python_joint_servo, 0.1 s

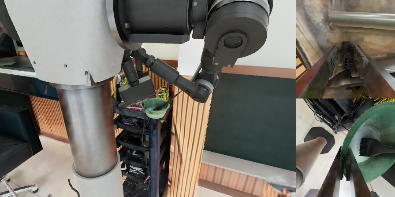R joints -49 98 15 -112 27 133 47, 248 -95 104, 27 -18 -95, 61 -72 32, 4. L joints -139 -104 147 -43 -38 81 54, 635 96 16, -1 -9 -100, -98 19 -1, 29. Camera -393 -384 462, 85 35 -40, 38 -92 -1
right.servo_j([-0.856, 1.710, 0.253, -1.950, 0.467, 2.328, 0.826])
right.gripper.move(0.004)
left.servo_j([-2.432, -1.814, 2.573, -0.751, -0.657, 1.418, 0.941])
left.gripper.move(0.029)

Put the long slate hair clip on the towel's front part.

right.gripper.move(0.000)
left.servo_j([-2.435, -1.822, 2.570, -0.729, -0.659, 1.414, 0.951])
left.gripper.move(0.000)
